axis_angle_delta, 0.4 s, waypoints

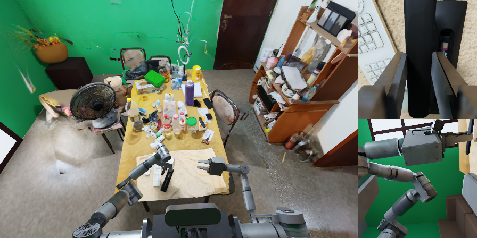R 442 -105 206, 16 99 4, -13 6 -99, 61. L 483 139 93, 1 0 -100, -37 -93 -1, 16. Camera -63 36 1266, 66 -2 -75, -5 -100 -2

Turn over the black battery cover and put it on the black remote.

right rotation: 0.24 0.29 0.93 0.3; gripper: 6.2
left position: -6.4 -1.1 -5.4; rotation: -0.08 0.91 -0.40 0.9; gripper: 1.0
